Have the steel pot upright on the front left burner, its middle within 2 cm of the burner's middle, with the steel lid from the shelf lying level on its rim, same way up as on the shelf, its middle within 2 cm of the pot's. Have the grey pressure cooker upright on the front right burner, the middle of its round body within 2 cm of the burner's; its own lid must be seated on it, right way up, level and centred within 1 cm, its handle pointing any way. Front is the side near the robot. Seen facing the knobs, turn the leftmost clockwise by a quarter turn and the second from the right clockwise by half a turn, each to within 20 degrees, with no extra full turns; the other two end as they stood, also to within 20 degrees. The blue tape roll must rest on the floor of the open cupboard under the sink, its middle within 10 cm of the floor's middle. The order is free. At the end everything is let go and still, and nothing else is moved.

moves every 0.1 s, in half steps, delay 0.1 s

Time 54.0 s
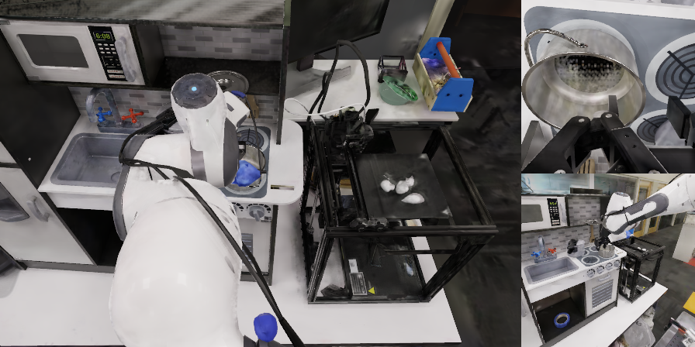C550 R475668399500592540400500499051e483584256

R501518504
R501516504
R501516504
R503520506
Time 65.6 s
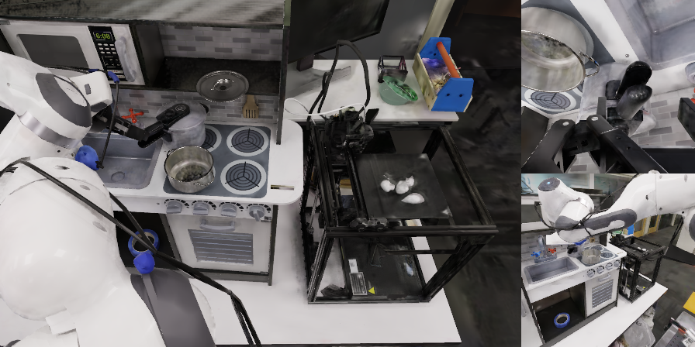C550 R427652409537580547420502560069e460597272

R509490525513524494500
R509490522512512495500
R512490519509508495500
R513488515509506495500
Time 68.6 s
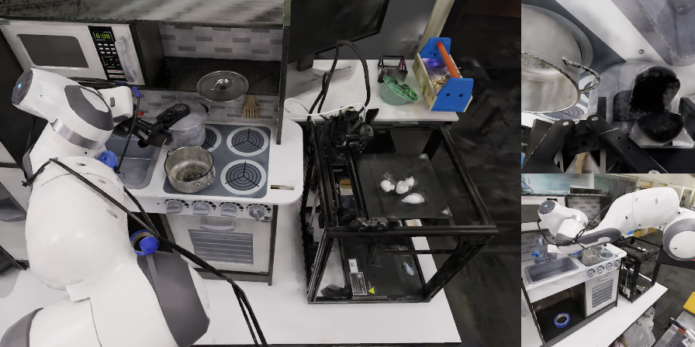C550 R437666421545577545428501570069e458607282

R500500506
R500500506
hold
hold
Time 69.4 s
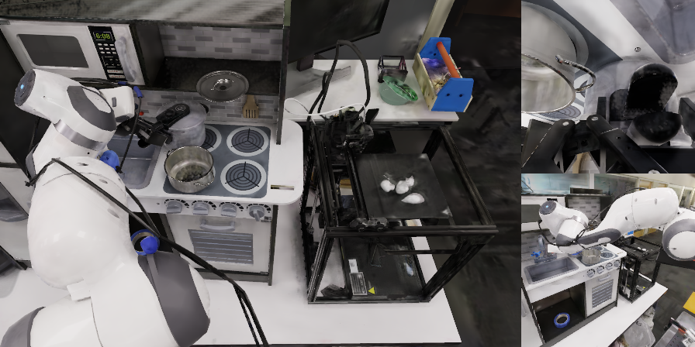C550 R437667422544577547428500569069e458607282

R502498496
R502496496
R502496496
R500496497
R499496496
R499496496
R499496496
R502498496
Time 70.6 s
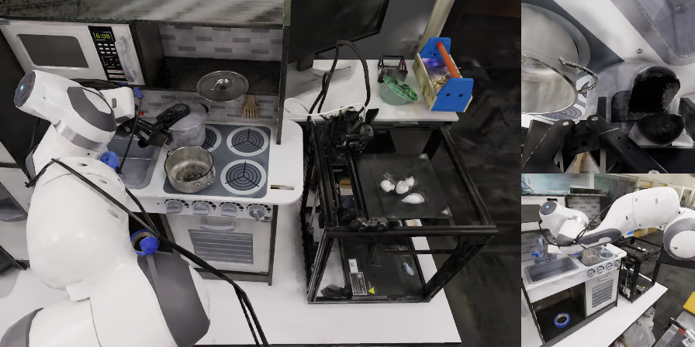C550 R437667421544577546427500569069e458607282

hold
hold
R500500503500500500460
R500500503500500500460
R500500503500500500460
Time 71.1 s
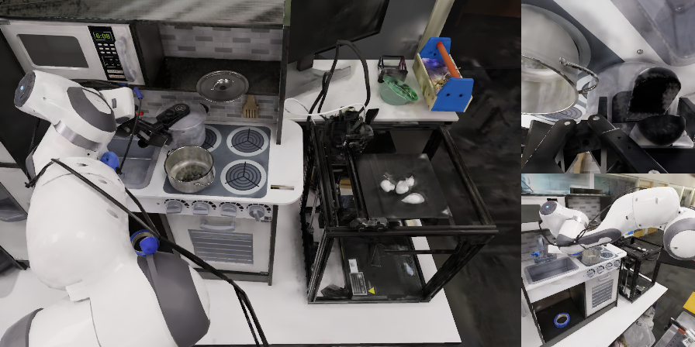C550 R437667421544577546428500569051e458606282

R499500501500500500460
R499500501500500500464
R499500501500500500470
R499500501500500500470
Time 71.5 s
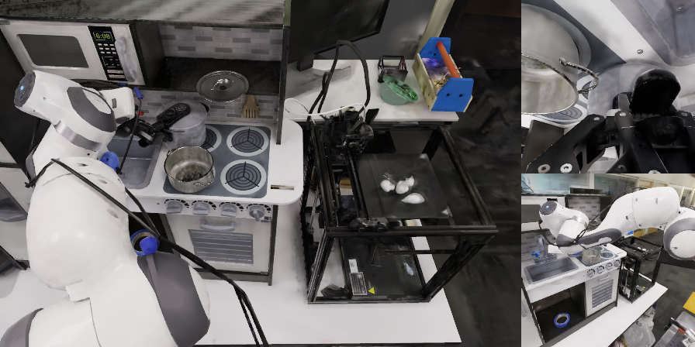C550 R437667421544577546428500569031e458606282

R499500501500500500470
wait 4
R499480501
R499460501
R521458497500494500490
R546460491499490499490
R567470485497486500490
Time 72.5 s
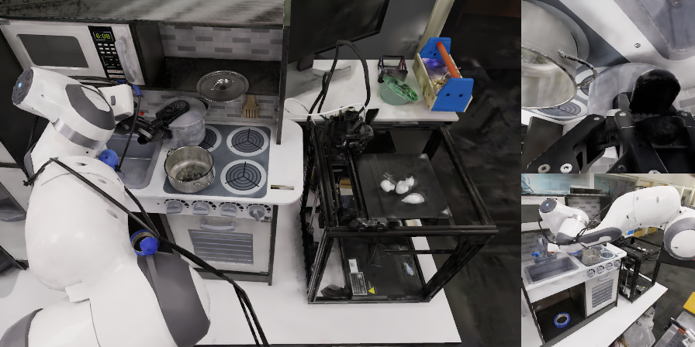C550 R438663422544576548427499568031e459605281

R582480480497484500490
R586486476497482500490
R585488472497482500490
R579488469499482499490
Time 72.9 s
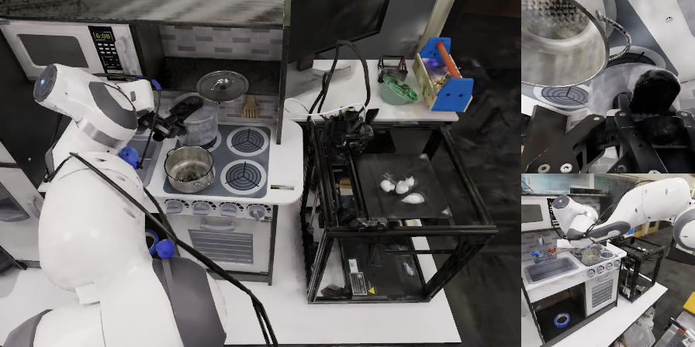C550 R450661421541577550423499564031e465599277

R577486466499484499490
R573488461499484499490
R570488458499484499490
R569488454499484499490
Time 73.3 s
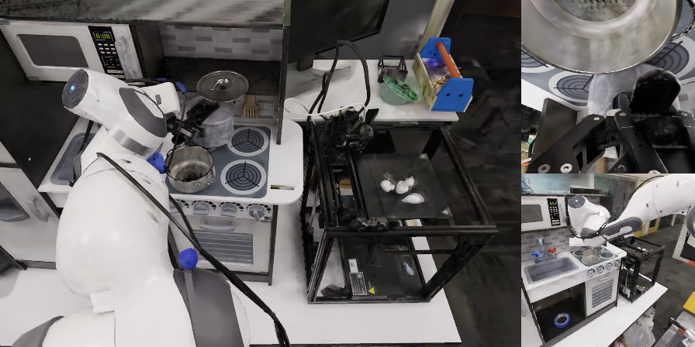C550 R461661418538576552419500559031e471593271

R566488448500486500490
R564486442500486500490
R563486438500486500490
R559486434500486500490
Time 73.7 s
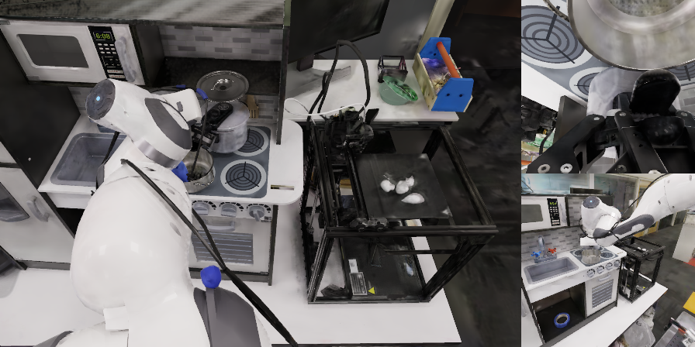C550 R470661412535577554417500555031e476588264

R556486431500486500490
R552488429500484500490
R548488427500482500490
R548490419501476499490
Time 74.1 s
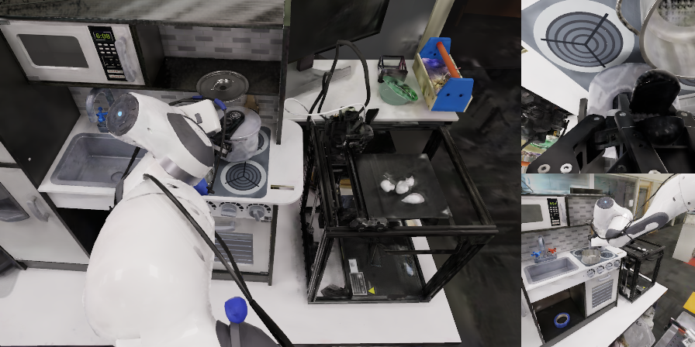C550 R478662404532577555414500551031e480584255

R547492412501472499490
R538490425501476499490
R531490426501476499490
R525488435501474499490
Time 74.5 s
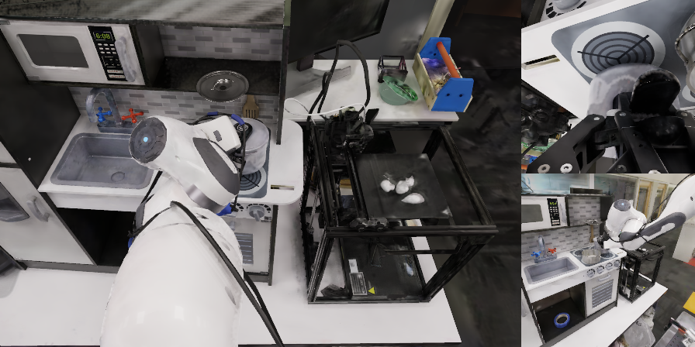C550 R484663393526577558409500541031e485580246

R520488442501474499490
R518488449501478499490
R516486456503482500490
R510482469504486502490
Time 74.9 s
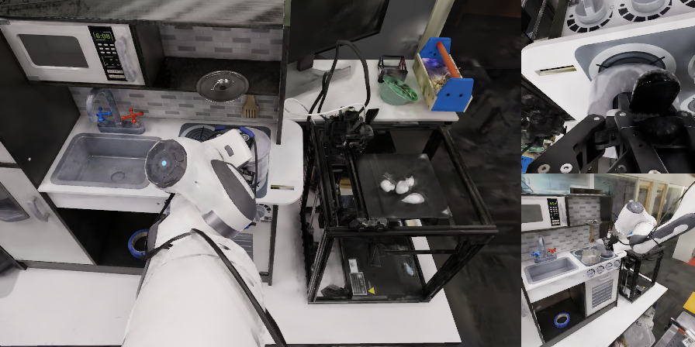C550 R486665386520577560405501531031e487579239

R507486481504490502490
R506490489501494501490
R504496496
R506496500
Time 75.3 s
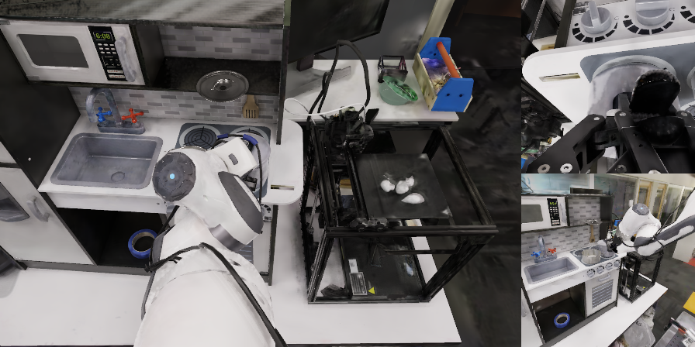C550 R486666383518577561404501528031e488579237

R507500502
R507500502
R507500502
R507500502
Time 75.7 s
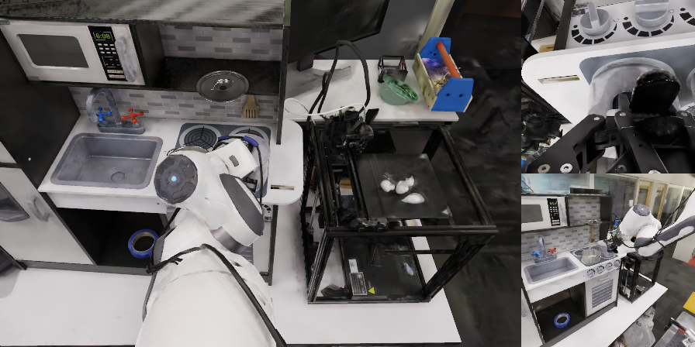C550 R486666383517577561404500527031e488579237

R507500502
R507500502
R507498502
R504498502
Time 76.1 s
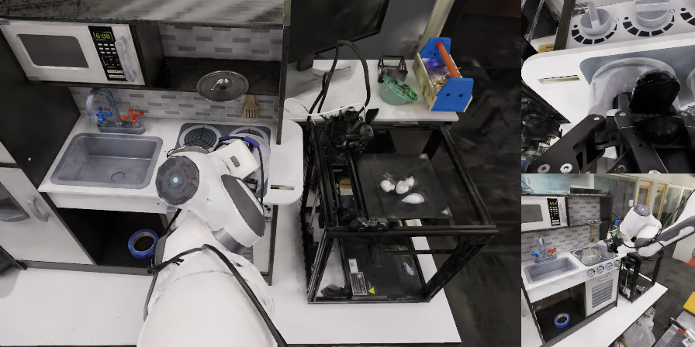C550 R487666383517577561404500527031e488579237

R503498503
hold
hold
hold
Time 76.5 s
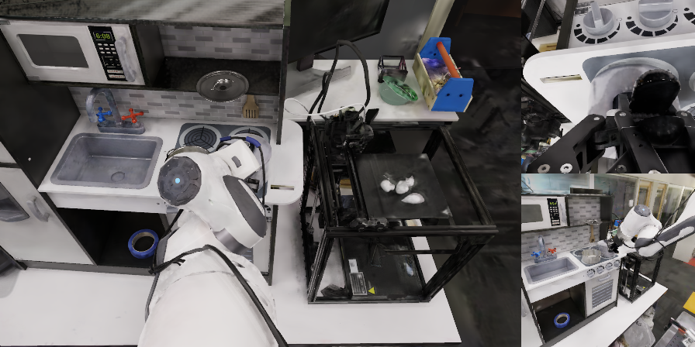C550 R487666383517577561404500527031e488579237

hold
hold
hold
hold
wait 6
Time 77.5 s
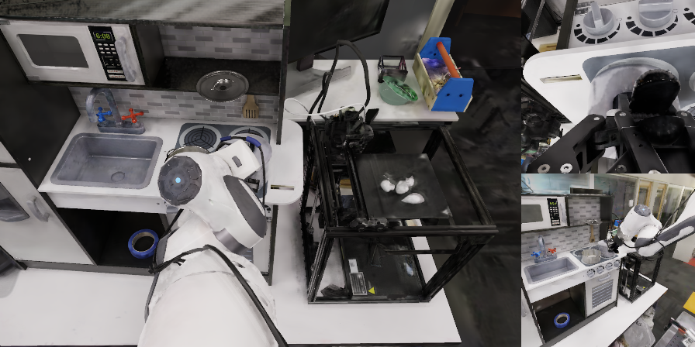C550 R487666383517577561404500527031e488579237

hold
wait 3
R500498503501500499520
R501498501500500500520
R500500500500500500520
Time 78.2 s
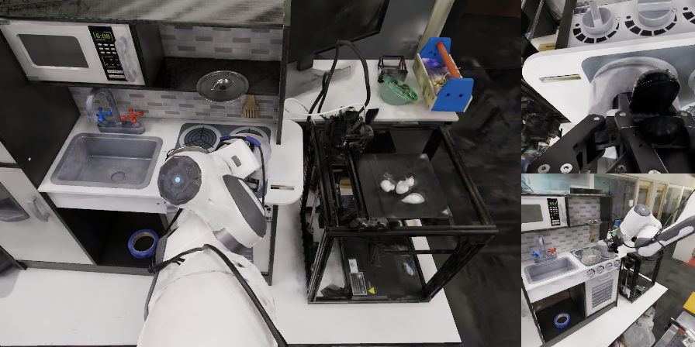C550 R487666384517577562404500526035e488579237

R501500499500500500512
R500506497
R502508496
R502508496
R502508496
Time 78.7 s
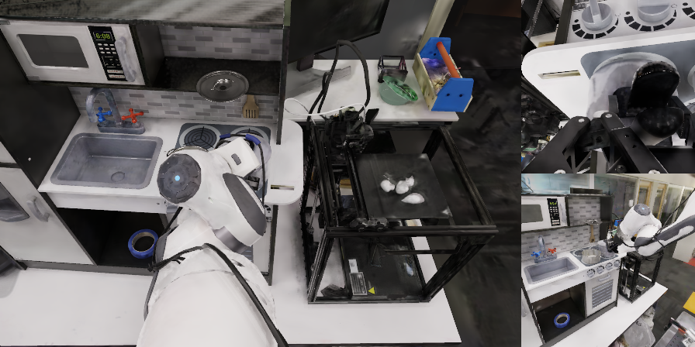C550 R487665384517577562404500526051e488579237

R502506496
R502504496
R502502496
R497484481
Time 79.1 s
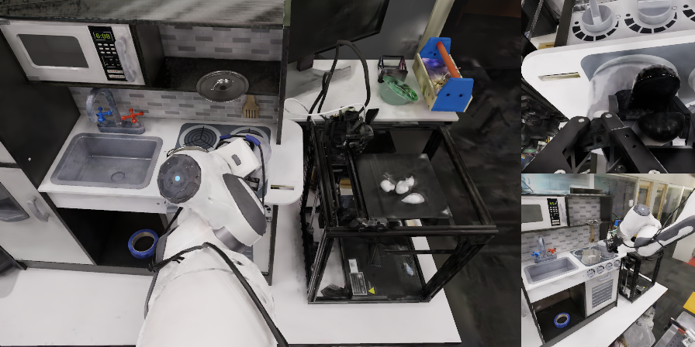C550 R487666384517577562404500526051e488579236

R493466468
R488448454
R486436440
R482430430
R481432423
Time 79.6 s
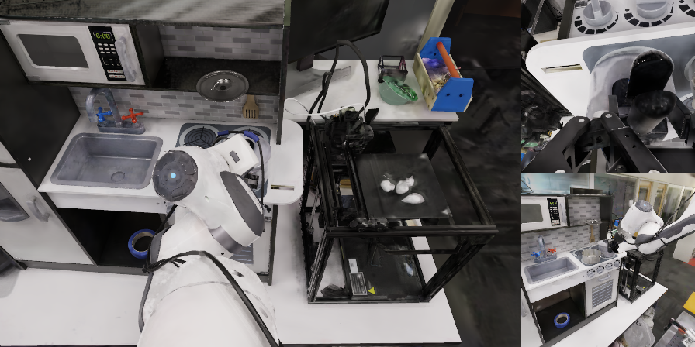C550 R486659381517576562404500526051e489578231

R476414465503510500500
R471398510506518497500
R468384554509526498500
R467376586510530496500
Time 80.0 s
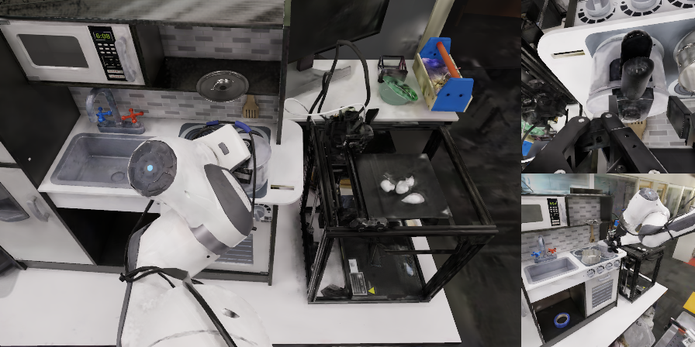C550 R482646379521575563405501531051e489578226

R470378610510530496500
R474384626509530495500
R476392638509530495500
R477396645510530493500
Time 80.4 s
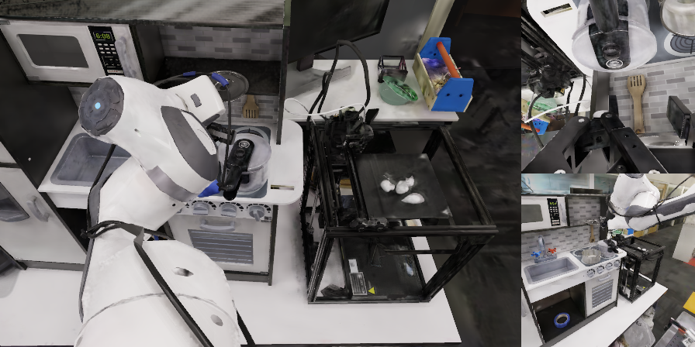C550 R478630390529572563409501541051e486579234

R477402650512528495500
R478404655512528495500
R486430615510522496500
R492454577507516496500
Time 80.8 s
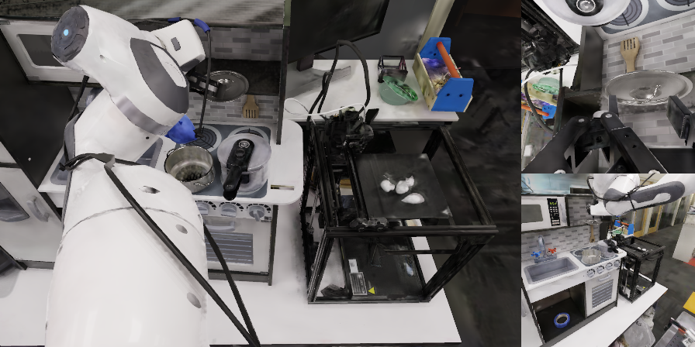C550 R474616411537569562414500551051e480583252

R497474541506510497500
R501480516504508499500
R501478501504508499500
R503480497504508499500
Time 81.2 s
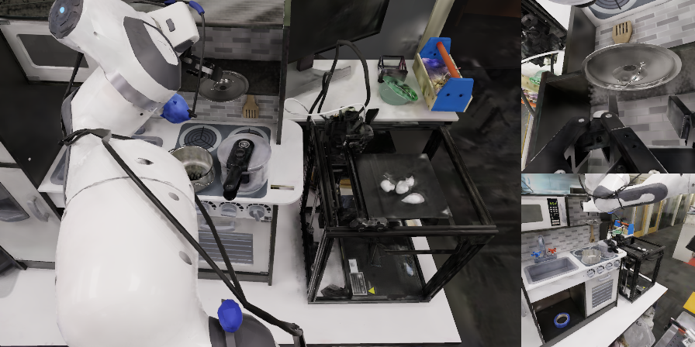C550 R474615416539568562415500553051e478586260

R501484499503506497500
R500490500503504497500
R501496501
R503500503
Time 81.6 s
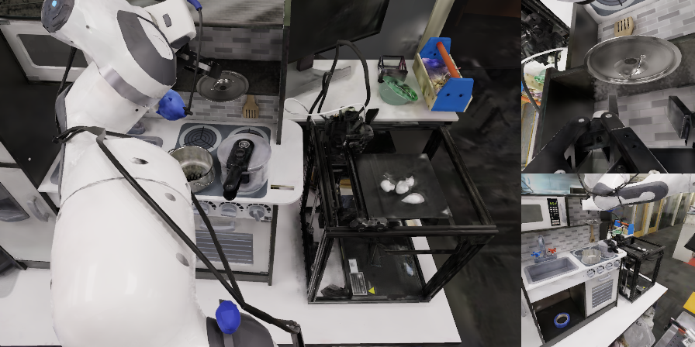C550 R473613415540568562416499555051e478586260

R503502503
R503502503
hold
hold
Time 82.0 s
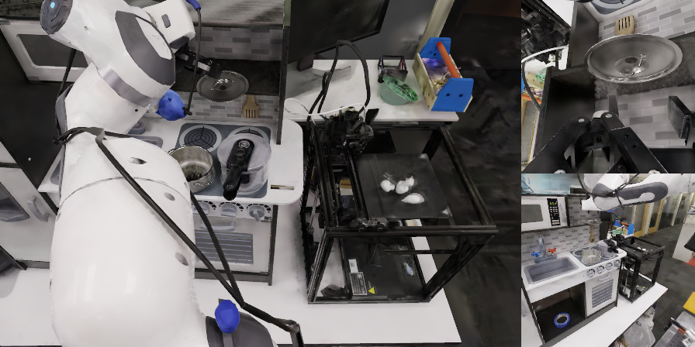C550 R474613416541567562417500555051e478586261

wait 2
R513516518
R523530528
R526540538
R525538542
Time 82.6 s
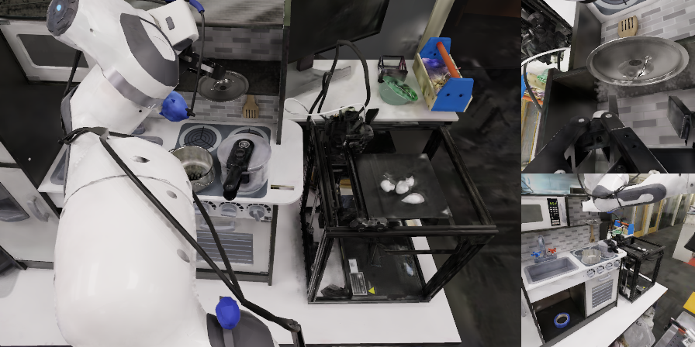C550 R476615417542567561417501556051e478586262

R519530536
R513524529
R509518522
R505514517
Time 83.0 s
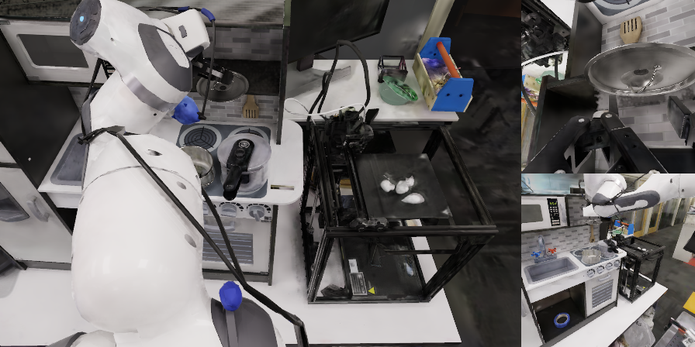C550 R479621421542567561417501556051e478588265

R504508513
R504508513
R505510512
R506514513
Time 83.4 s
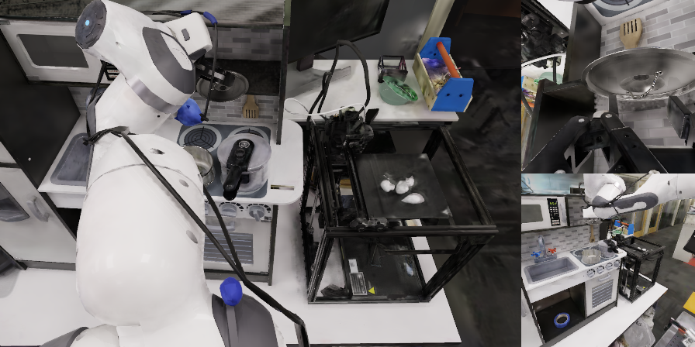C550 R479623423542568561417501556051e478589266

R506516513
R504512510
R502506509
R501502504
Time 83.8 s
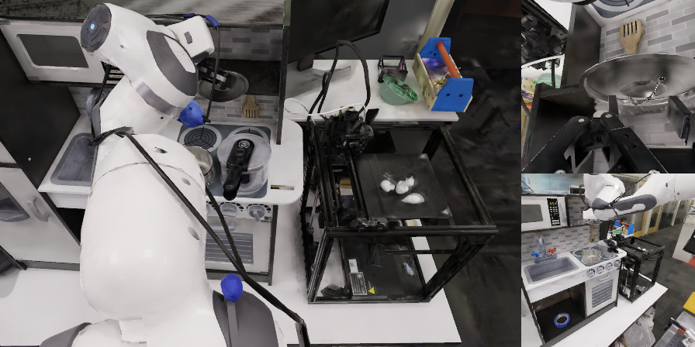C550 R480625424542568561417501556051e478589267

R501500504
R501498504
R501498504
hold
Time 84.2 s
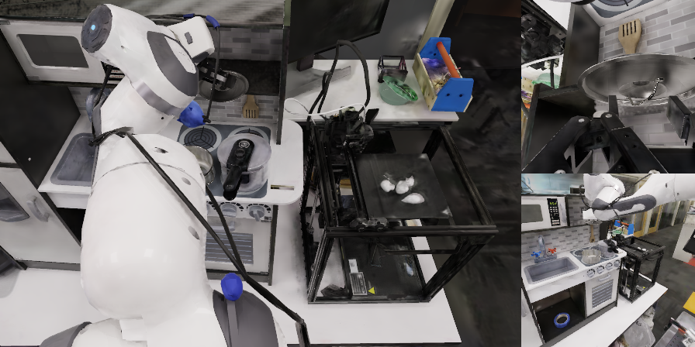C550 R480625424542567561417501556051e478589267

hold
R500504497
R497506497
R497506497
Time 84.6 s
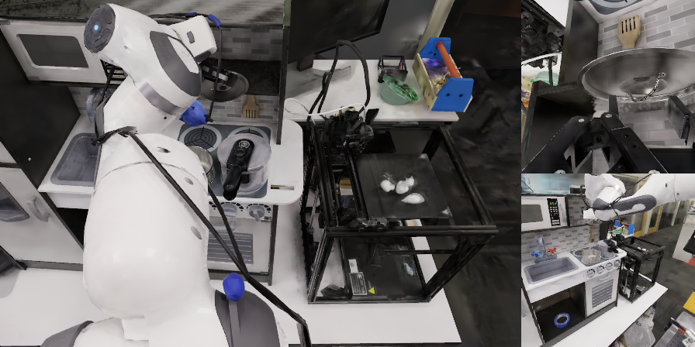C550 R481624425541567562417500555051e478589268

R499504496
R499502496
hold
R500498497
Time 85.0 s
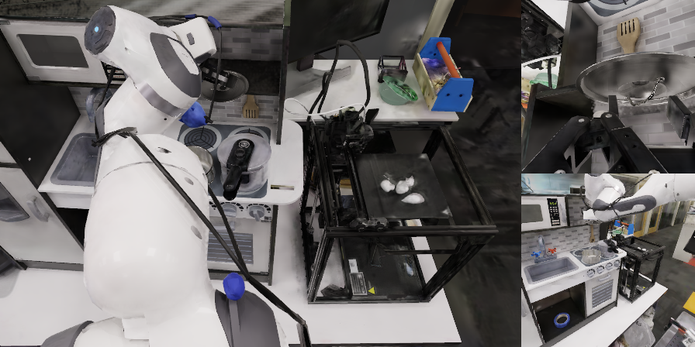C550 R480625425541567562417500555051e478589267

R500498497
R502498496
R502498496
R500498497
R500498497
R500498497
R500498497
R500498497
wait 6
R500500500500500500460
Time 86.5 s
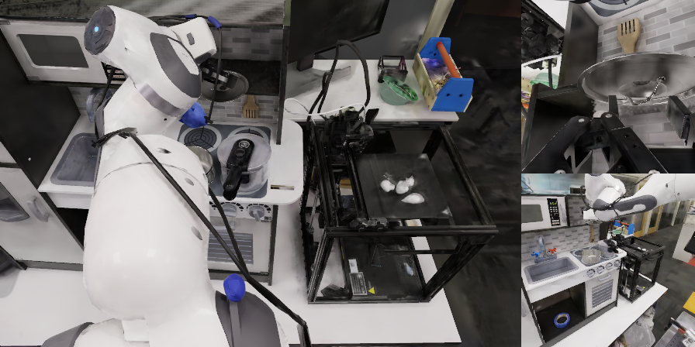C550 R480625424541567562417500555051e478589267

R500500500500500500460
R500500500500500500460
R500500500500500500467
R500500500500500500483
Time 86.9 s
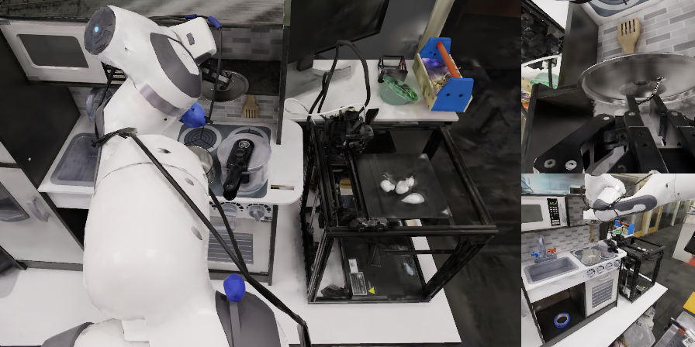C550 R480625424541567562417500555008e478589267

R500500500500500500493
hold
hold
hold
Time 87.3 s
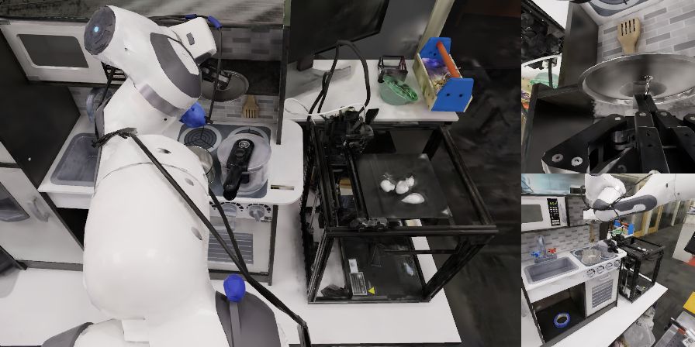C550 R480625424541567562417500555003e478589267

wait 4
R500486500
R500472500
R486468472500498500498
R471466448499494499498
R468472437497492500498
R463478420496492498498
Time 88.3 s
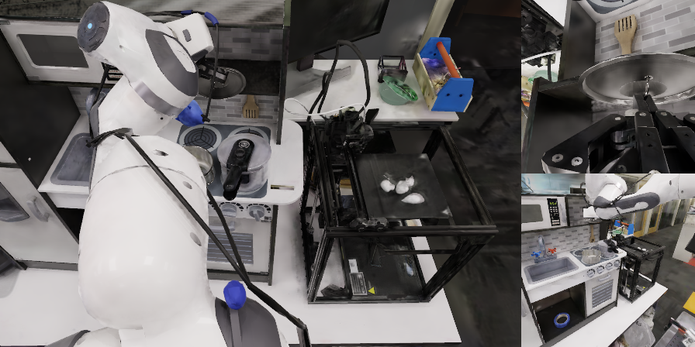C550 R477621421539567564415498553003e479587263

R462482410497490497498
R467486416497490497498
R462496416497490497498
R456504418499488499498
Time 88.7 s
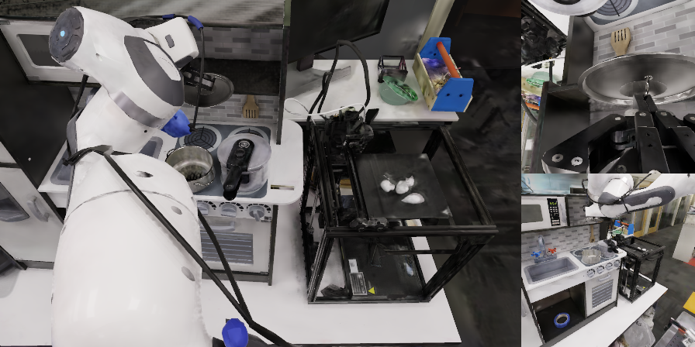C550 R471618410536567565413500549003e480583253

R457510431500488500498
R452528447500486500498
R450546459501484499498
R456546472501486499498
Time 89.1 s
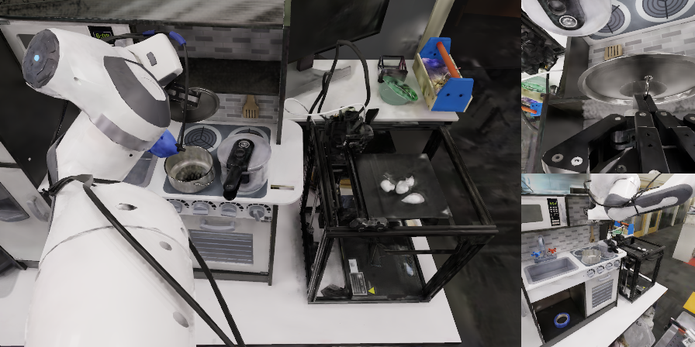C550 R463622400532567567410500543003e481580245

R461560487503488500498
R465566497501488501498
R473560503501490501498
R481566506501492501498
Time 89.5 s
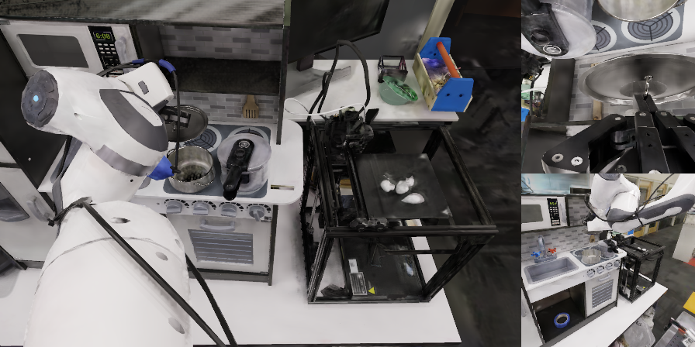C550 R457633398527568569407500536003e481580243

R488572514503494500498
R492576518503494500498
R498556521
R505548523
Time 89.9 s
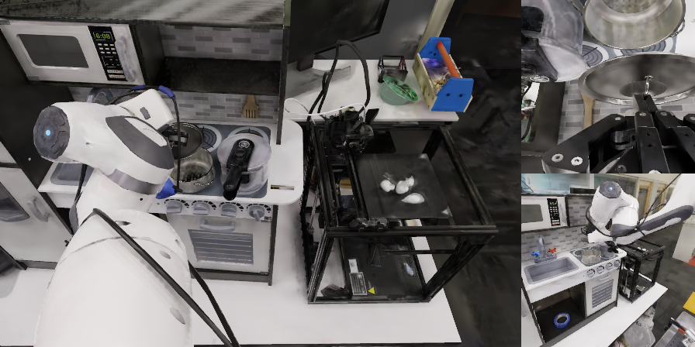C550 R455643397525567570406501533003e481580244

R510536526
R512534525
R512530525
R510526523
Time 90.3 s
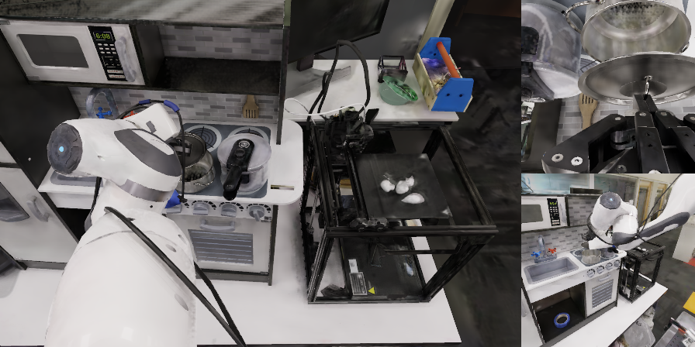C550 R456651397524568570405501533003e480581246

R510520523
R509516525
R509514525501498501498
R509514525
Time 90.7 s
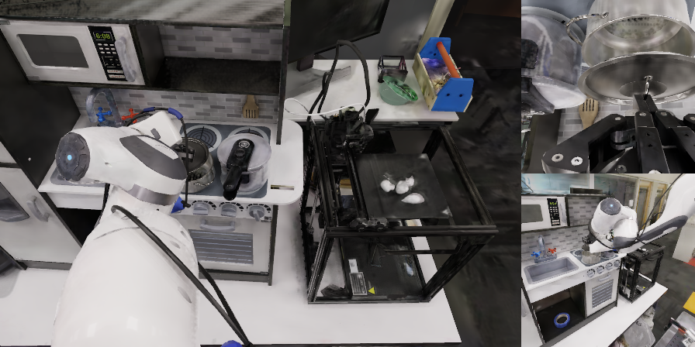C550 R456655398524568570405501532003e480581247

R509514525
R507510523
R507504523
R506498522
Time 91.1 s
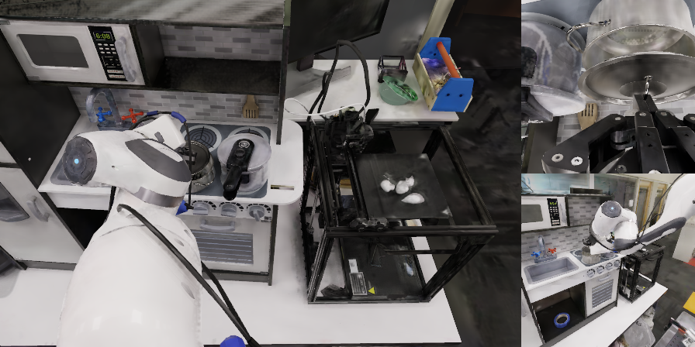C550 R457657398523568569405501531003e480581248

R506496522
R506494522
R506494522
R505496520
R502496520
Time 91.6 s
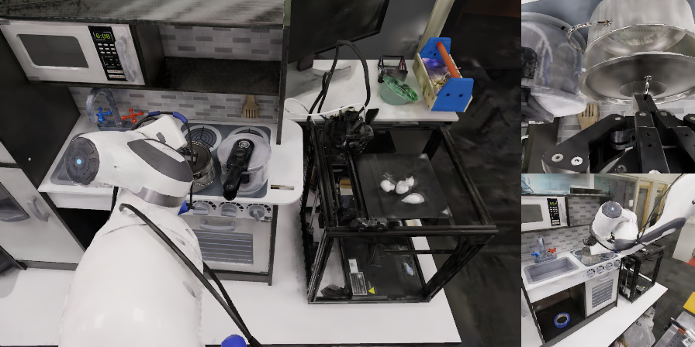C550 R458657398523568570405500532003e480581249

R499496517
R496496514
R497496508
hold
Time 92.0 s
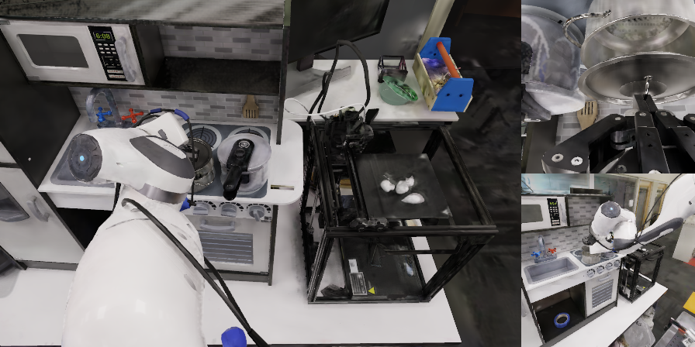C550 R457657401523567570405500532003e480582250

hold
R499500496
R500500494
R500500494
R500500494
R500500494
R500500494
R500500494
R500500494
R500500494
R500500494
R502500496
R502500496
R503500494
R502510496
R502516496
R503520497
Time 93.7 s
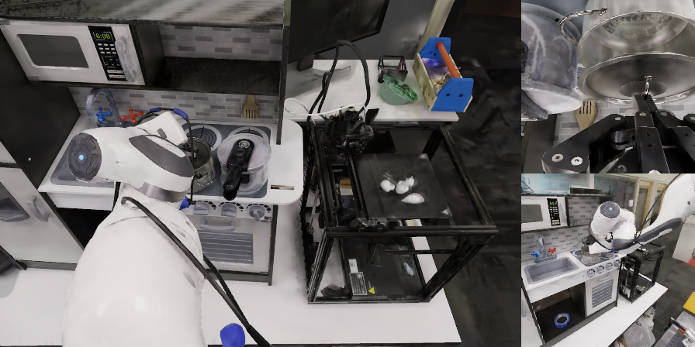C550 R457657401523567570405500531003e480582251

R501516499
R501518501
R500518506
R500522506
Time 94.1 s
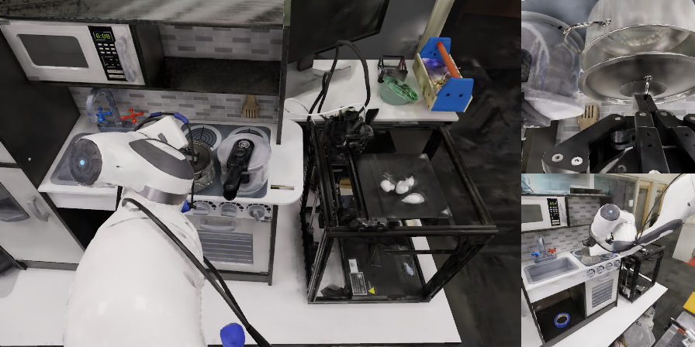C550 R458659400524567570405501532003e480582251

R498524507
R498520510
R497516511
R497510511
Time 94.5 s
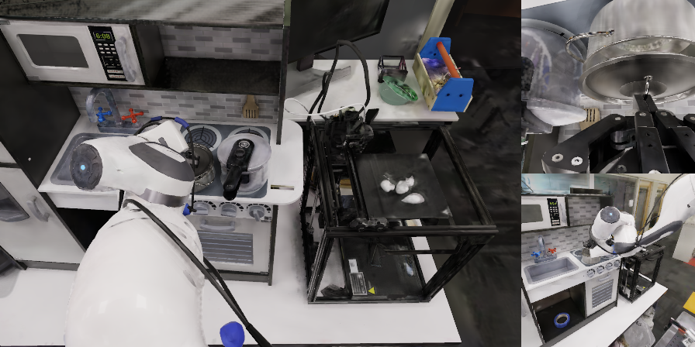C550 R458661399525567570405501532003e480582251

R497508511
R497508511
R497508511
R497508511
R498506510
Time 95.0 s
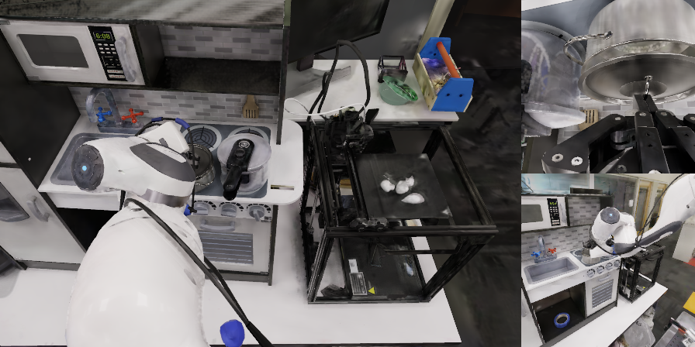C550 R458662400524567570405500532003e480582251

R498502510
R498496507
R498494507
R500494506
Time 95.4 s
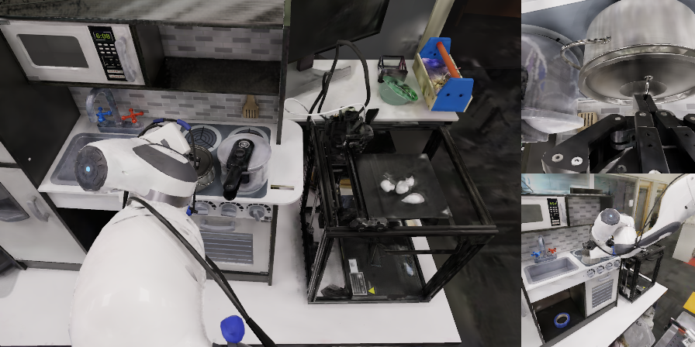C550 R458663400523568570405500532003e480582252

R498496504
hold
hold
hold
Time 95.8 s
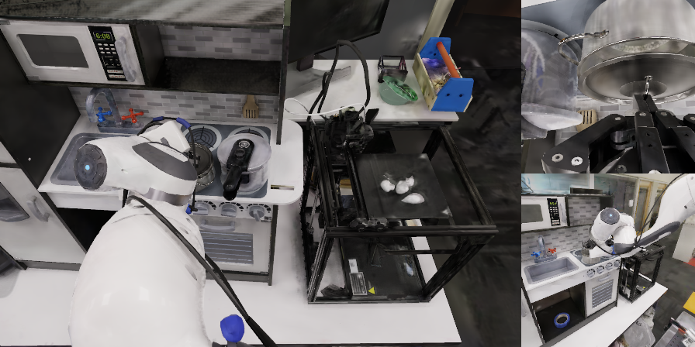C550 R457662401523567570405500532003e480583252

hold
R501506499
R501512499
R501516499
R500514497
R500508497
